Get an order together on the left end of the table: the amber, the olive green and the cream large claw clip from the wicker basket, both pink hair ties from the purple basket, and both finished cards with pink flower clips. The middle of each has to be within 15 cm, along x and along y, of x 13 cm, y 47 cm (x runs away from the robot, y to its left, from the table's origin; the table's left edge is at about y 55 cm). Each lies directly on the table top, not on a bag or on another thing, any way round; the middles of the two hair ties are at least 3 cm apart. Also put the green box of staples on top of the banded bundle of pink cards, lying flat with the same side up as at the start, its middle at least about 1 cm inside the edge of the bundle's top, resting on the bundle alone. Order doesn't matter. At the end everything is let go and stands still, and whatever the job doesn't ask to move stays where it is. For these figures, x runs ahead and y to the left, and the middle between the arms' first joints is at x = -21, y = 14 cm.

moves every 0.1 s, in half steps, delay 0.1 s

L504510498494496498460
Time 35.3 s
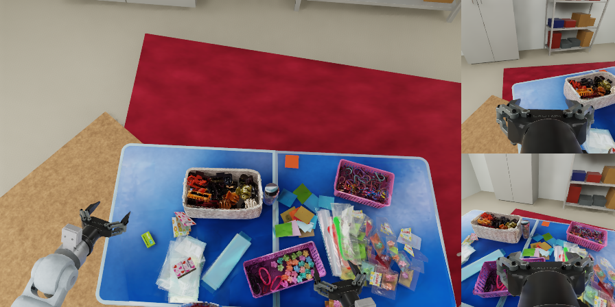C564 R576799308487560579598496519102e549768167 L418800353527557577594500467101e369754209

L508518495488490500460
L518532490479484499460e486504536
L526544486472480496473e475498557
L527550484468478498486
L527550484468478498494
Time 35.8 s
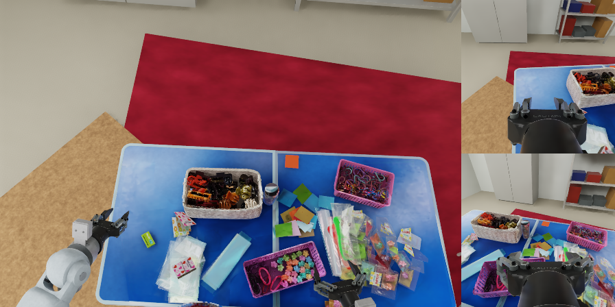C564 R576799308487560579598496519102e549768167 L420809350517571569598493482050e367756217

L531554482468478498500e480506592
L526558481465476499500e499526590
L529574478461472498500
L534586477459470497500
L536588478454468497500e550560595
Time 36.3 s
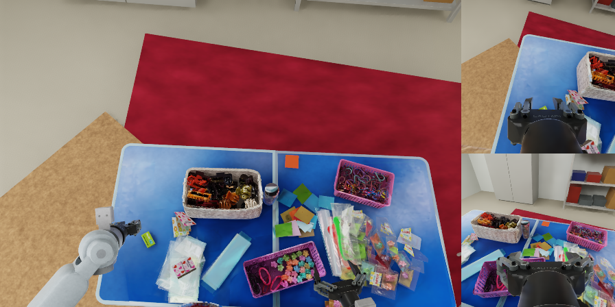C564 R576799308487560579598496519102e549768167 L427824345504589545599490510047e368764239

L528582482452464497500e543540607
L511568490456466498500
L507558493459468497500
L491548499467474500500e479442598
L483548501475480502500
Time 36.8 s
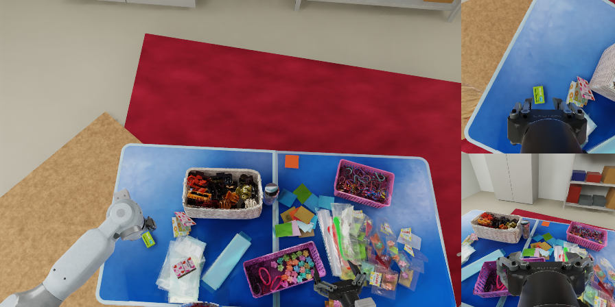C564 R576799308487560579598496519102e549768167 L434841341501600508591496541047e375768264

L491540496484490502500
L496526499e492478523
L497512501e486474517
L493504500
hold
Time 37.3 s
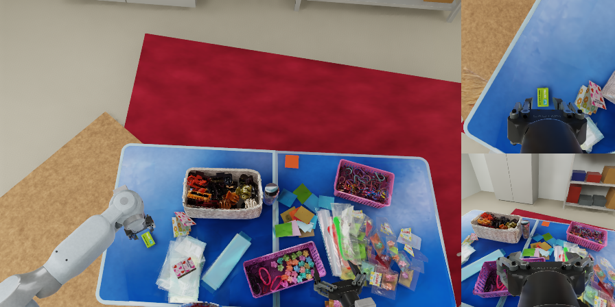C564 R576799308487560579598496519102e549768167 L432848341500600498588500547047e374763273

hold
hold
L504510498500496500500
L508518495500494500500
L507532493e496488509
L504538493500496500500e495484516
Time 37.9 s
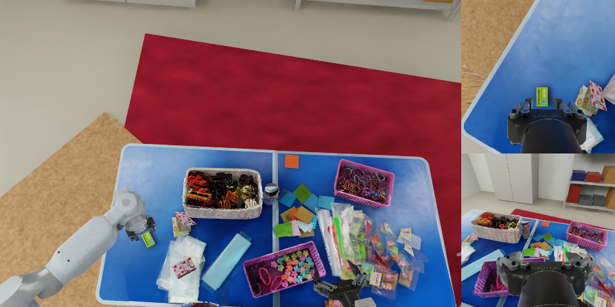C564 R576799308487560579598496519102e549768167 L434851341501600499587500549047e374763273

L493532496
L494526498
L497520501
L499518497e496486514
L499510497499502502474e496484514
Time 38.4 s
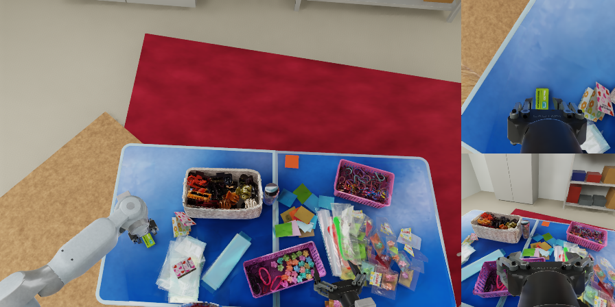C564 R576799308487560579598496519102e549768167 L434857340501600499586500551047e374762275

L493502500499500502474
L497502498500500500482
L498502499500500500492
L498502499500500500492
L498500499500500500492
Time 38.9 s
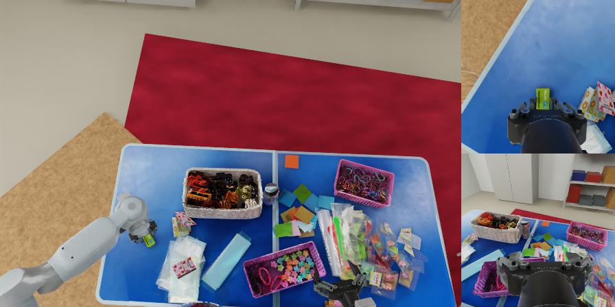C564 R576799308487560579598496519102e549768167 L434858340501600499586500550029e373760276

L498484499
L498468499
L502444504
L503430507e480458516
L505444508e482458517
L502466501
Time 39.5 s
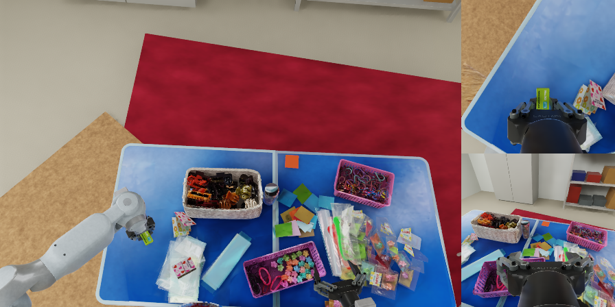C564 R576799308487560579598496519102e549768167 L433847340501600498586500551029e371755277

L503488495
L502494501
hold
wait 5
L511496490500508500490
L524492482500516500490
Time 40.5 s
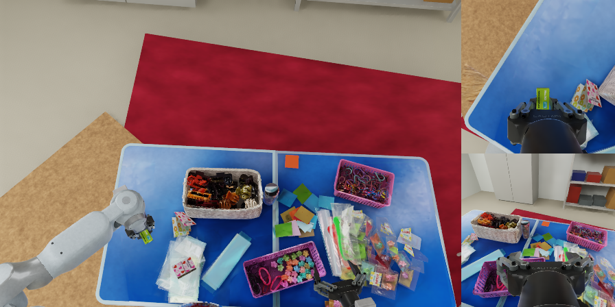C564 R576799308487560579598496519102e549768167 L434844340500600498587500550029e370752279

L553486458500536500490
L579480441500552500490e509488527
L600478427500564500490e517490540
L603482422500570500490
L602494421499564497490
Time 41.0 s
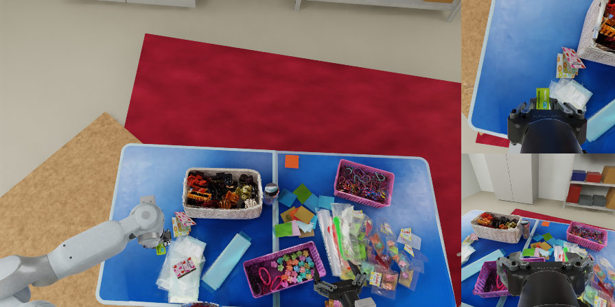C564 R576799308487560579598496519102e549768167 L450840327499600499599501511029e372751284

L595502428501556498490
L560516451500548500490e532498542
L535528472498542499490e520482539
L503536495501526503490
L501538496499514502490
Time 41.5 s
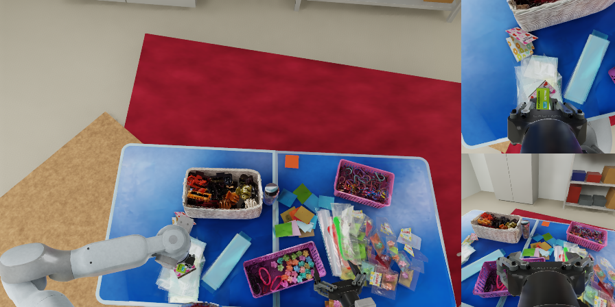C564 R576799308487560579598496519102e549768167 L467843315499600499595500467029e379753293

L499530497500506500490e505484518
L499524497e505474525
L496512502499502502517
L497506501499502502517
L500502500500500500514
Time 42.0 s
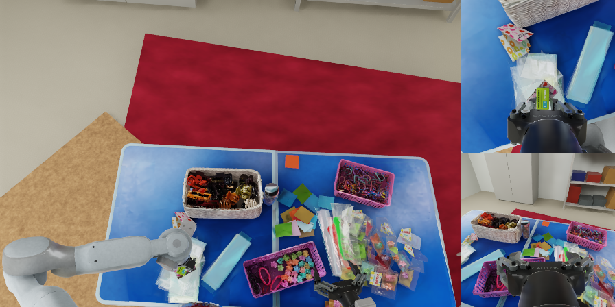C564 R576799308487560579598496519102e549768167 L466849314499600499593501463036e381751296

L501502498500500500505
hold
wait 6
L500486500
L500470500
L516440520501488491513e488454518
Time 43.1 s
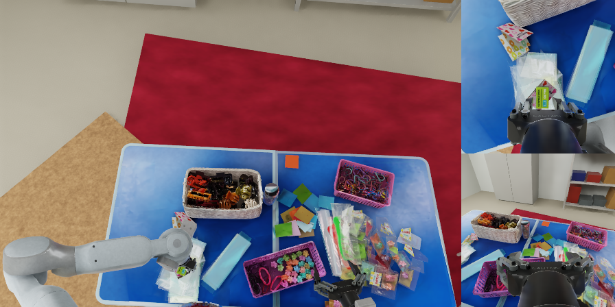C564 R576799308487560579598496519102e549768167 L466848313499600498593501463045e381750297

L530420534499478483513e485442519
L555432567501478484509
L577452586500480486500
L589460601501478484500
L586464606501476484500e555490550
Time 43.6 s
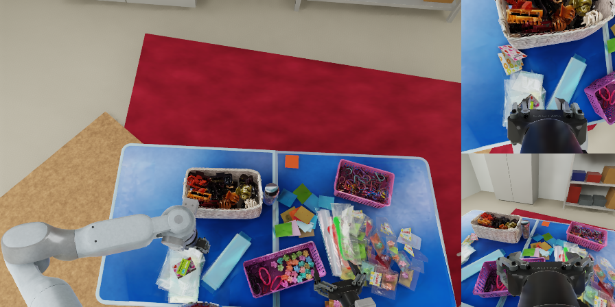C564 R576799308487560579598496519102e549768167 L480833327512599498597488479057e385743304

L587468604501476484500e559494548
L586472606500474486500
L588482603498472482500
L589484608499472480500
L578498596498476484500
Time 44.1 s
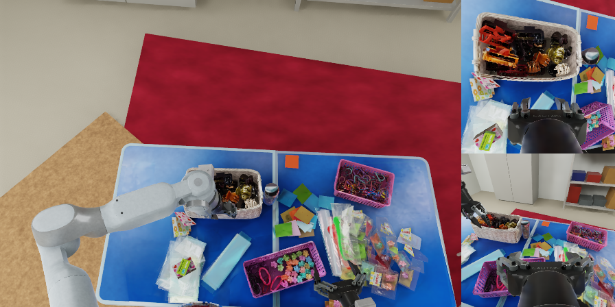C564 R576799308487560579598496519102e549768167 L504826352528596502596472501057e400745314

L573508586499478487500e573544509
L550528559499480487500e551558491
L533544531499482487500
L513538513499488494500
L511522505
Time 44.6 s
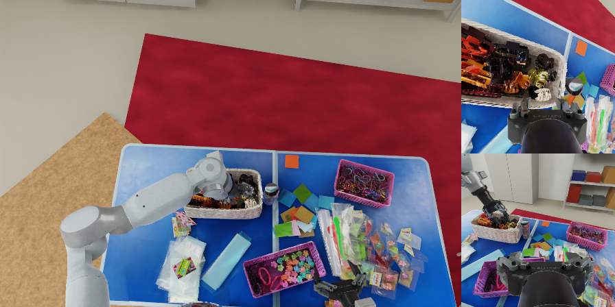C564 R576799308487560579598496519102e549768167 L519832367538592506591462517057e413754315

L504508505e510518492
L499504502e505516492
hold
L501496503
hold
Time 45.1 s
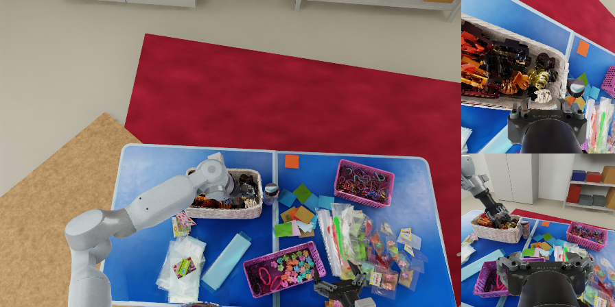C564 R576799308487560579598496519102e549768167 L520834368538592507590461518057e415757313

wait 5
L508508498
L517516496500496500500
L522528495
L521538497
L514536500
L510530499e519516493
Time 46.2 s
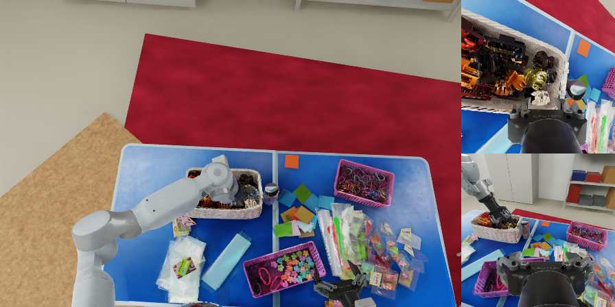C564 R576799308487560579598496519102e549768167 L524839368538592508590461519057e418759313

L507522500
L508516498
L506508499500500500472
L502504497500500500472
L502502497500500500480
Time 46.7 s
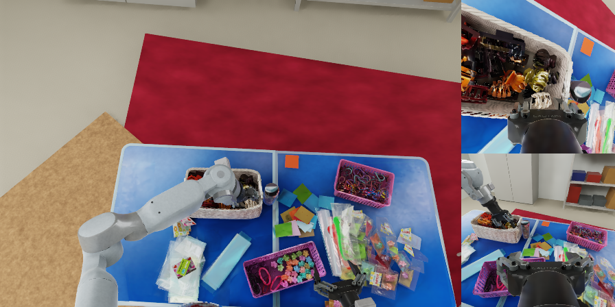C564 R576799308487560579598496519102e549768167 L525843368538592508590462520046e421761312

L502502497500500500489
L502502497498500499489
L502502497498500499489
L499488497
L497472501
L493436507
